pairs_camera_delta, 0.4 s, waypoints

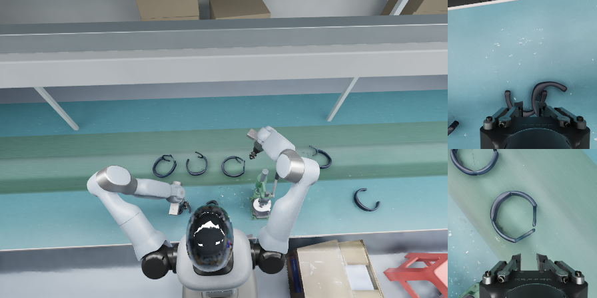R 173 50 1305, -13 39 91, 59 -71 39, 25. L -257 372 1315, -3 49 87, -99 -10 2, 21. Camera 1360, 0 -55 -84

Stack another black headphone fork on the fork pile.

R: position x=+0 y=+0 z=+0 rotation rx=+0.0 ry=+0.1 rz=-0.1 grip=+1 | L: position x=-11 y=+1 z=+0 rotation rx=-0.4 ry=+1.6 rz=+4.7 grip=-1
